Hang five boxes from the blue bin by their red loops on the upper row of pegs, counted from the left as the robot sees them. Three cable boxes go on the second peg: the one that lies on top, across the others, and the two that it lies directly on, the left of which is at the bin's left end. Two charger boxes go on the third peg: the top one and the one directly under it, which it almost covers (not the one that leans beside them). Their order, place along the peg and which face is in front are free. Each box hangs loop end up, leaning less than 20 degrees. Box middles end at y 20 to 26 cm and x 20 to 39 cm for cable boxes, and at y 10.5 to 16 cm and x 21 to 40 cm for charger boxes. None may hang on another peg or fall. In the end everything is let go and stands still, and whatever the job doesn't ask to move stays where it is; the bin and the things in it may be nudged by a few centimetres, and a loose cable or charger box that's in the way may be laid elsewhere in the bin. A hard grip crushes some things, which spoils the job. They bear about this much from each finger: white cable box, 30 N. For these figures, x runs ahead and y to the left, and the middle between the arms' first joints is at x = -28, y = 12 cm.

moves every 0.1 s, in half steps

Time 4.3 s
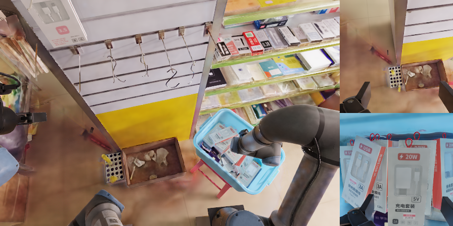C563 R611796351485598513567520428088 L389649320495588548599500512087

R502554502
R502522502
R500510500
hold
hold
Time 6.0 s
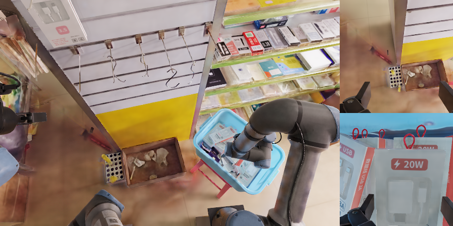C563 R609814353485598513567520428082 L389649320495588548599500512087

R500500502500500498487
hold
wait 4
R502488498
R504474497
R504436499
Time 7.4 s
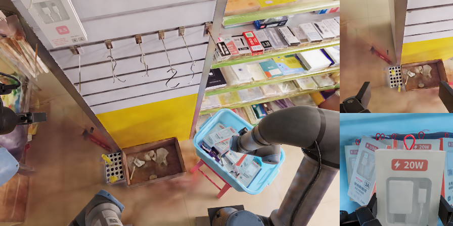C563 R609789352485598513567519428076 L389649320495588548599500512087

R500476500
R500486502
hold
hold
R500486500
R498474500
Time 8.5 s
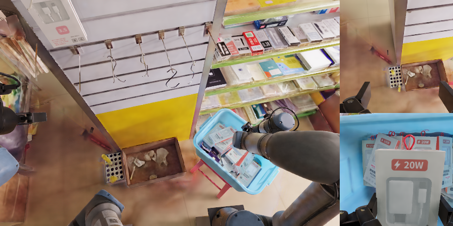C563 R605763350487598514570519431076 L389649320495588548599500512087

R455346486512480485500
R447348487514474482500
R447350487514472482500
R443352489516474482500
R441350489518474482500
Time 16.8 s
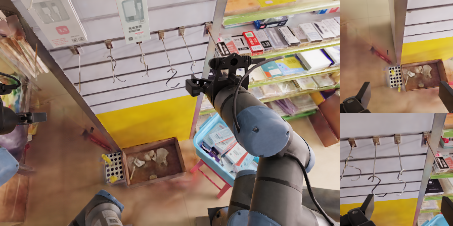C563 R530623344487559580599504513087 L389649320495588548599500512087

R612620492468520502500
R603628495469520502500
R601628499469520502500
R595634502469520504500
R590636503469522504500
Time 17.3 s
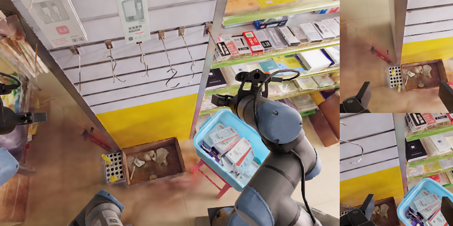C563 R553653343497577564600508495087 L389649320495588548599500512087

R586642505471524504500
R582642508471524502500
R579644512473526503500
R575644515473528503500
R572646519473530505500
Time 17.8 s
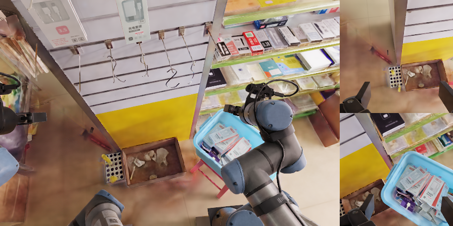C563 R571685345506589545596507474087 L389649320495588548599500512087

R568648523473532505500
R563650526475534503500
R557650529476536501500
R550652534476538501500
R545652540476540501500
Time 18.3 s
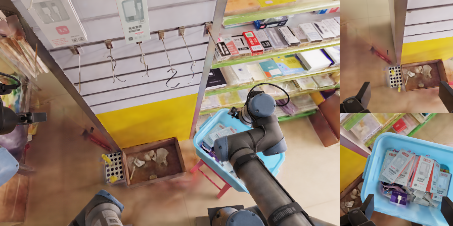C563 R584719352514596524585501447087 L389649320495588548599500512087

R539652545476542499500
R532650550478544497500
R528650554478544497500
R525650556478544497500
R524652553478542499500
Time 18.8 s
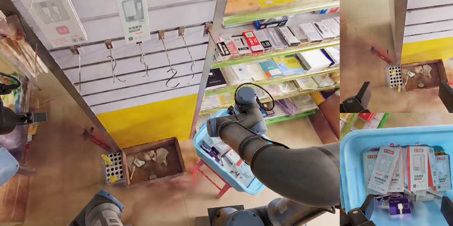C563 R591753363520598501563488423087 L389649320495588548599500512087

R520654549480540500500
R515652542484532500500
R509650537486526498500
R502646531490518499500
R499642526492516499500
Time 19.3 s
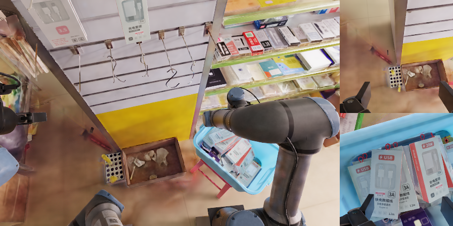C563 R593787372519597485544478413087 L389649320495588548599500512087

R496628518496510500500
R494614515498506500500
R495580509
R495556507
R498524504
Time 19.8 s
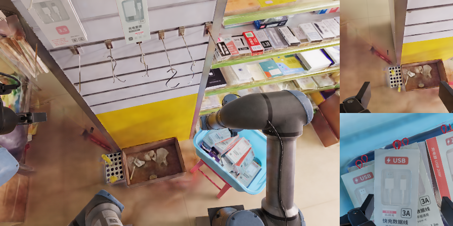C563 R593807374519597483541476412087 L389649320495588548599500512087

R498512502
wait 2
R498510504
R495520505
R493538507
R493548507
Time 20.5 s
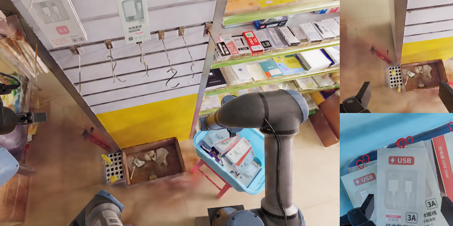C563 R592811375519597483541477412087 L389649320495588548599500512087

R498550504
R500546500
R502536496
R504530497
R504516497500500500489
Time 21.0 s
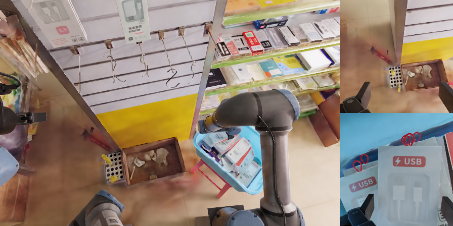C563 R592819375519597483541477412087 L389649320495588548599500512087

R504510499500500500489
R502504500500500500489
hold
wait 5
R496486500
R492472501
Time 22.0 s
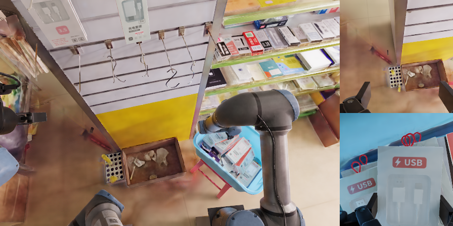C563 R592820375519597483541476412077 L389649320495588548599500512087

R488436499
R486408498
R489386493
R491384493
R493412493
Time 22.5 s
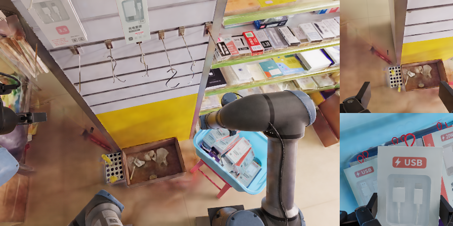C563 R590799373519597483541476412077 L389649320495588548599500512087

R494440497
R496474498
R496486500
R496496500
R496498501
R498498500
R498498500
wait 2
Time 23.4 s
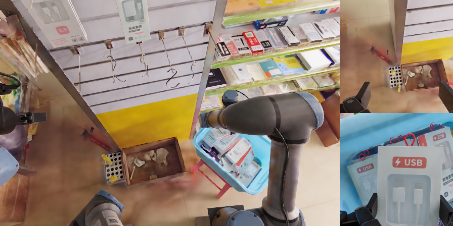C563 R590794373519597483541476412077 L389649320495588548599500512087

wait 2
R498488500
R498476498
R497442496
R495418493
R491382489500496500500
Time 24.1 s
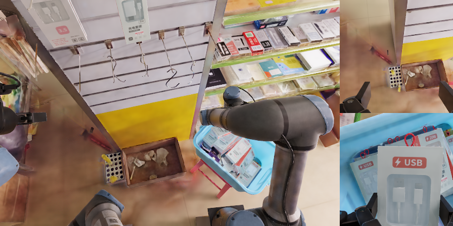C563 R589785373519597483541477412077 L389649320495588548599500512087

R490364483502492500500
R490348470508482501500
R491346463514474502500
R490350452520460502500
R490352448522454503500
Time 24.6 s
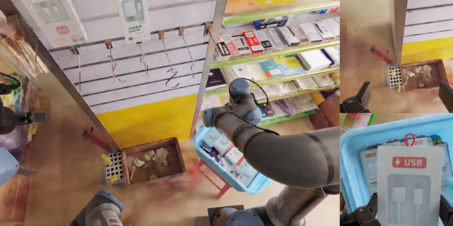C563 R586749365519598496558485420077 L389649320495588548599500512087

R487354444524450503500
R485352446524452503500
R476352449526452501500
R473352454526454499500
R465352457526456499500
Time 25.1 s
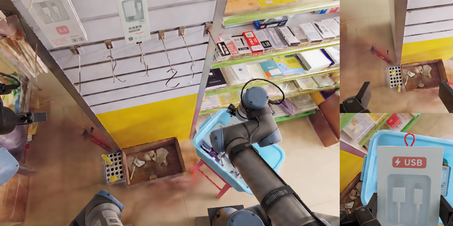C563 R581715353515596522584500445077 L389649320495588548599500512087

R461352461526458499500
R452354464527462497500
R448354467527464497500
R441354474527466495500
R436354480529466498500
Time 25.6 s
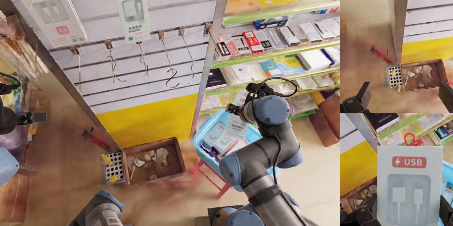C563 R570682346506589545596507473077 L389649320495588548599500512087

R429356485529470496500
R427358487529472496500
R420360492529476496500
R416362494529476496500
R408364497529478496500
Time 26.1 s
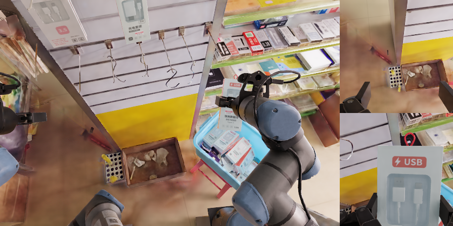C563 R552651343498577564600507496077 L389649320495588548599500512087

R405368498529478496500
R400374498529480498500
R396378497529482498500
R386384496528482500500
R381388499528484500500
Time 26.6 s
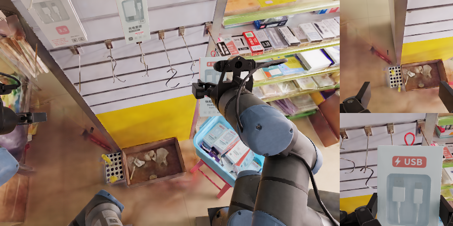C563 R528623342488560579599504512077 L389649320495588548599500512087

R375398499528484501500
R371400498528486501500
R365410497528486501500
R361412499528488503500
R359424499526490503500
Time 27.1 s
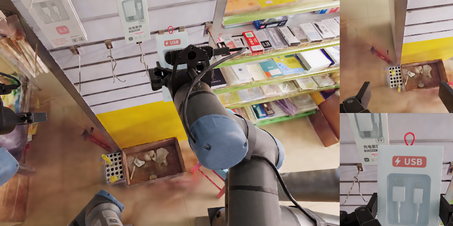C563 R498602342478542588597502524077 L389649320495588548599500512087

R355426498526490505500
R355434498524492505500
R355438500524492505500
R373450500522494505500
R391458499518494502500
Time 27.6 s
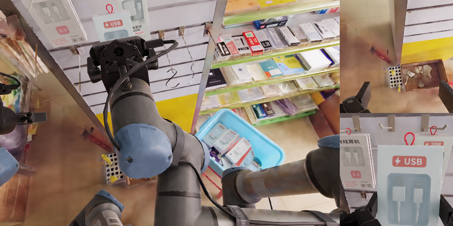C563 R467588341470524592595501530077 L389649320495588548599500512087

R428472499512496501500
R450480500508498501500
R480492501
R490496501
hold
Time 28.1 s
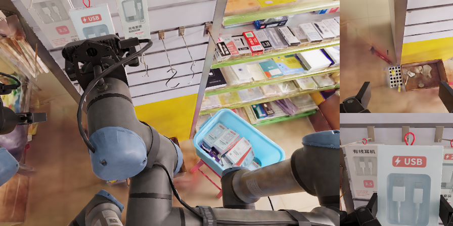C563 R459585341469519593595501532077 L389649320495588548599500512087

hold
R497500510
R494500519
R490504529
R490504531
R490508533502500502500
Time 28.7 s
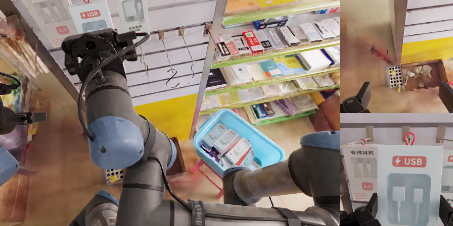C563 R457585346469519593595501532077 L389649320495588548599500512087

R490510531506500503500
R490512533510500503500
R490514533512500501500
R487512543512500501500
R484512550512500501500
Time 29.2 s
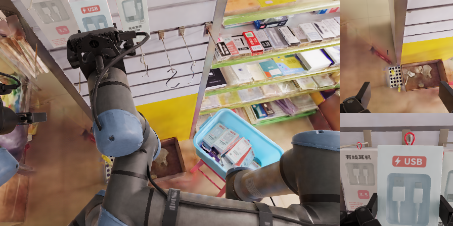C563 R455587354468511594595501532077 L389649320495588548599500512087

R483510558512500503500
R483508558514500504500
R483508558514500504500
R483510558514502504500
R486510549510502503500
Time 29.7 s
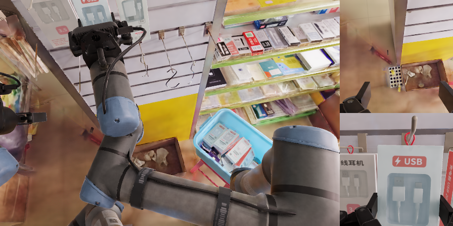C563 R451589367468500595595501532077 L389649320495588548599500512087

R487512537
R494508519
R497504510
hold
hold
hold
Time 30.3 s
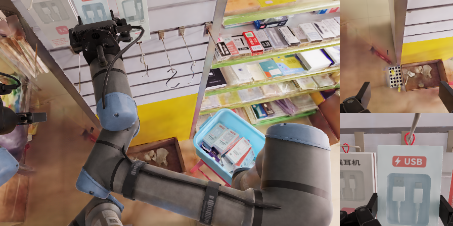C563 R450590370468499595595501532077 L389649320495588548599500512087

R500502500500500500511
R502500498500500500511
R502500498500500500511
hold
hold
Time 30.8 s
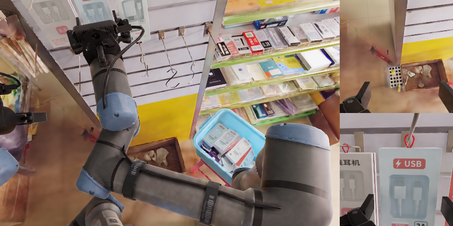C563 R450590370468499595595501532088 L389649320495588548599500512087

hold
hold
hold
hold
R503502488496500498500
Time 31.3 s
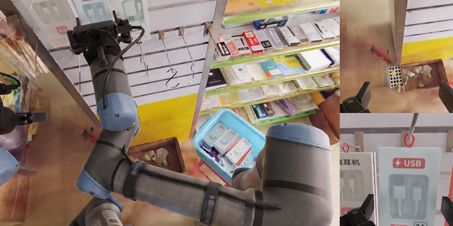C563 R450590370468499595595501532088 L389649320495588548599500512087

R507502477494500497500
R519502442487500494500
R526504419481500494500
R552510406473500491500
R569516412471502492500
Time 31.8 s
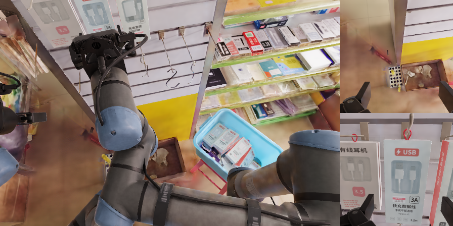C563 R455591357469512594595500532088 L389649320495588548599500512087

R611528437471504492500
R636536461472506495500
R656546479474508495500
R655548483474510495500
R653556485472510495500
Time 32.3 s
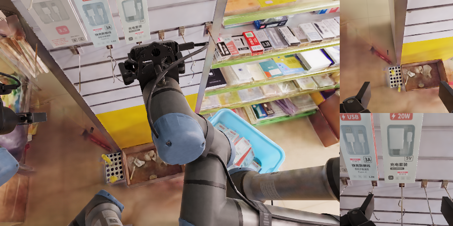C563 R488601346475536590597501526088 L389649320495588548599500512087

R653562487472510495500
R649574486470512496500
R645580488472514499500
R638590491470516500500
R634598493472516500500
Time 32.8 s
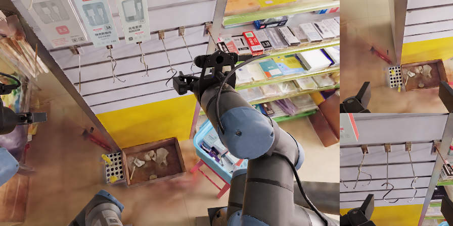C563 R521619344485556582599504516088 L389649320495588548599500512087

R628606494470518500500
R622612495470518500500
R613620498469520502500
R607626499471520502500
R599632500471522504500
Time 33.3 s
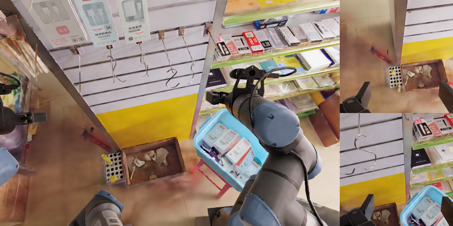C563 R547645343495573568600507500088 L389649320495588548599500512087

R595636502471522504500
R588642505471522504500
R584644506471522504500
R579644510471524504500
R575646513471524504500
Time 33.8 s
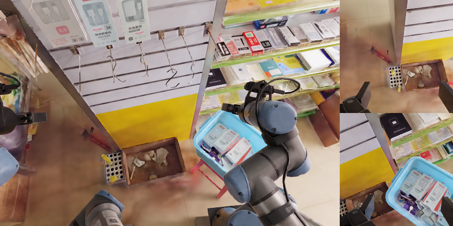C563 R567677344503587550598508480088 L389649320495588548599500512087

R570650517471524502500
R566652518471524502500
R560652524474526501500
R555652527474526501500
R547656530474526501500
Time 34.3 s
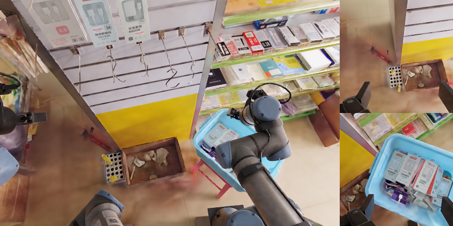C563 R581711349510595529592503460088 L389649320495588548599500512087

R542656533474526501500
R532658538476528501500
R527656542476528499500
R521656545478528499500
R518654547478526497500
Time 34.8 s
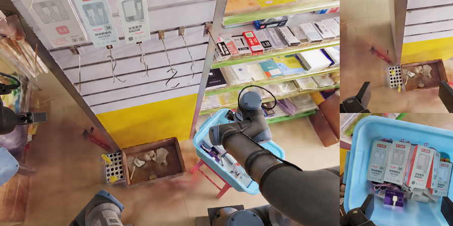C563 R588747358514599508581493442088 L389649320495588548599500512087

R516656546480526498500
R515658544480524498500
R514658536484520500500
R510654530486516500500
R508648519490512501500
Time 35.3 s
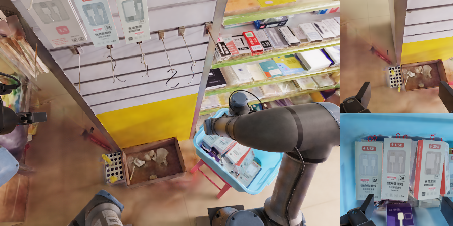C563 R590782366515598492571483432088 L389649320495588548599500512087

R506644517492510499500
R505630509496506500500
R503618506
R502582502
R502556502
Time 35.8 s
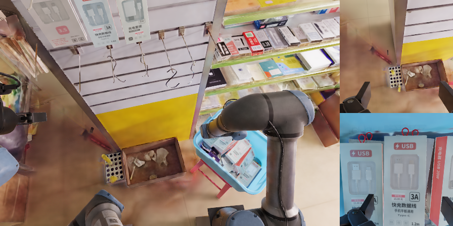C563 R591807368515598489569481430088 L389649320495588548599500512087

R502524502
R502512500
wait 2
R504510500
R506520499498500500500
R508538497498498502500
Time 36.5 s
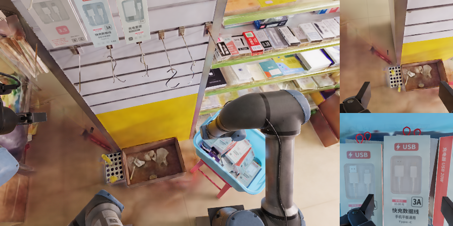C563 R591811368515598489569481430088 L389649320495588548599500512087

R511550495
R511554493
R509548495
R506536497
R504530499
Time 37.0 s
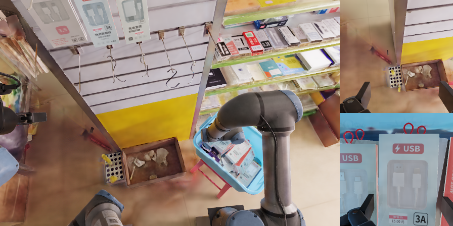C563 R593821367515598488569481431088 L389649320495588548599500512087

R502518498500498500489
R502510498500498500489
R502502500500500500489
hold
hold
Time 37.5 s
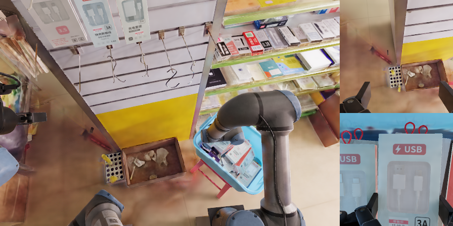C563 R594823367515598488570481431077 L389649320495588548599500512087

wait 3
R498488502
R496474501
R496436503
R496408503
R498386504
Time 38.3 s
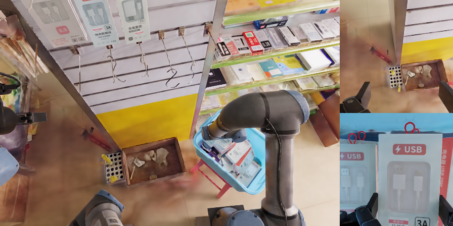C563 R593814367515598488570481431077 L389649320495588548599500512087

R498386502
R498412502
R498440502
R498474500
R498486502
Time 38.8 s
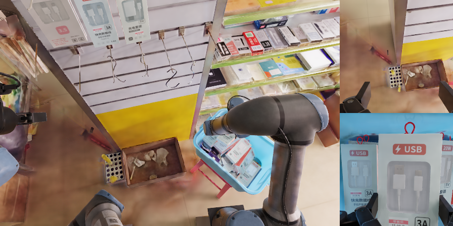C563 R593797367515598488570481431077 L389649320495588548599500512087

R498496502
hold
R498496502
R498496502
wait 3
R500488500
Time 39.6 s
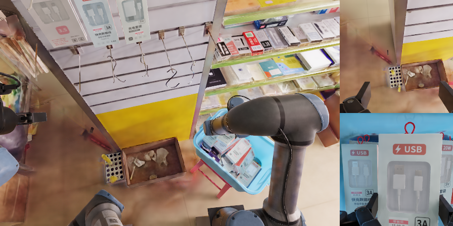C563 R593796367515598488570481431077 L389649320495588548599500512087

R498474498
R497438496
R493410493
R491370489502498500500
R490352485504496500500
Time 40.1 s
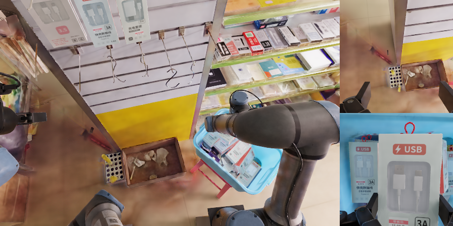C563 R592778365515598489570481431077 L389649320495588548599500512087

R487336476510488501500
R484340470514484502500
R481340459520476500500
R481342455524472501500
R477342455528468501500
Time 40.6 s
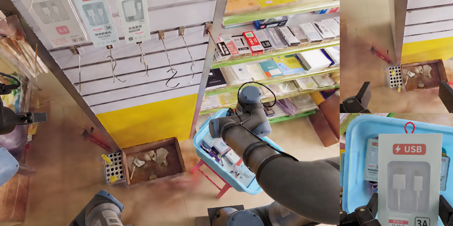C563 R588741357514599505580491441077 L389649320495588548599500512087

R473344456528470501500
R467344460528470501500
R463344461528470500500
R456344466528470500500
R450344468529472498500
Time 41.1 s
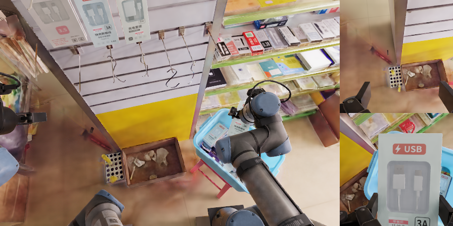C563 R579705349509595530592503461077 L389649320495588548599500512087

R443346473529472498500
R438344478529472498500
R432348483529472498500
R427348485531474498500
R421352488531476496500
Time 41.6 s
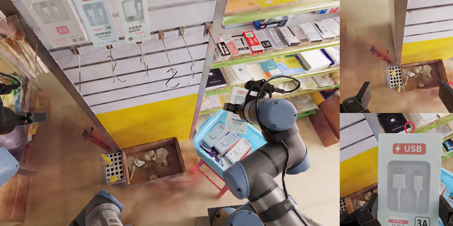C563 R564671344502585552598508483077 L389649320495588548599500512087

R418352492531476496500
R410356495529476496500
R408358497531476496500
R400364496531478496500
R396366495531478498500
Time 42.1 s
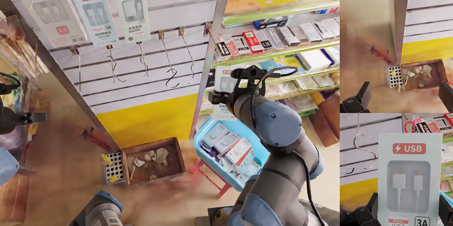C563 R546642343495572569600506501077 L389649320495588548599500512087

R386374494528480500500
R382378493528480500500
R372388494528482500500
R368392494528482501500
R362402493526484503500
